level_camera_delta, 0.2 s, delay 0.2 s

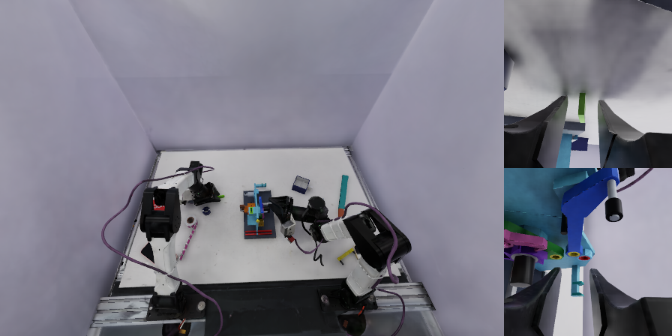R 78 744 394, -98 8 20, -1 -95 32, 30. L -176 864 490, 26 96 6, -24 0 97, 33. Camera 878, 0 79 62, 100 0 0

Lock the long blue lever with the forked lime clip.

R500500500500500500499 L500500500500500500467
